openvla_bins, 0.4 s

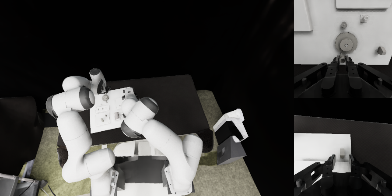R -158 -25 1400, -17 -19 97, 97 -21 13, 34. L -372 -51 1401, -2 40 91, -97 20 -11, 15. Camera 1194, -1 -55 -83

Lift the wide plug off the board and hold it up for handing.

128 128 129 128 128 128 101 127 124 132 128 128 128 1
